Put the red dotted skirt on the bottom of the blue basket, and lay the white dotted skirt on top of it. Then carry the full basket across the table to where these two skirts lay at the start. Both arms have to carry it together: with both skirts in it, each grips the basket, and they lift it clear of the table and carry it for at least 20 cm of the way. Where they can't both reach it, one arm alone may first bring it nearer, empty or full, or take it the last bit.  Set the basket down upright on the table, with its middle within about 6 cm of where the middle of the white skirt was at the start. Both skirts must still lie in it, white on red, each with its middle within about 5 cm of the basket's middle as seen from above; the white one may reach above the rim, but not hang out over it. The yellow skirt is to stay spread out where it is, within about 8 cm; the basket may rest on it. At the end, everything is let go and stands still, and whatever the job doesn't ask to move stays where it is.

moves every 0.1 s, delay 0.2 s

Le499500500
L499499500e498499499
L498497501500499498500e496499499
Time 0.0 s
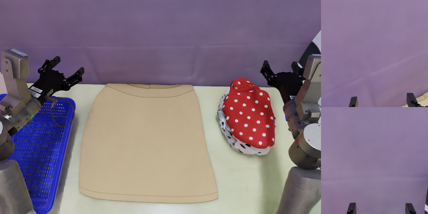C566 R588648349504528596600501495070e573673219 L445648349542528587590502456071e430674224

L496496501500498497500e493498497
L494496501500497497500e491497496
L493495501500497497500e489497496
L493495500500497496500e487496496
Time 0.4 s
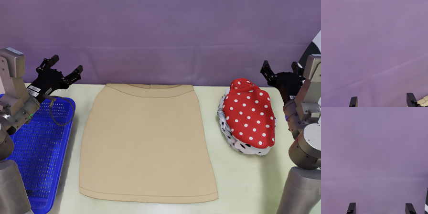C566 R588648349504528596600501495070e573673219 L443646350541526588591499458070e428673224

L492495500499497496500e485495495
L491497500498496496500e484494495
L490497500498496495500e483493495
L491500498496496495500e482492495
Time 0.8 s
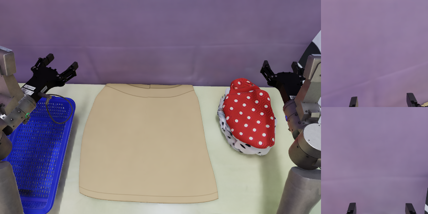C566 R588648349504528596600501495070e573673219 L441644350538524589592493463070e423671223

L491503498495496495500e481491495
L492505497494496495500e481490495
L492508496492496496500e480489495
L494510494492497497500e480488496
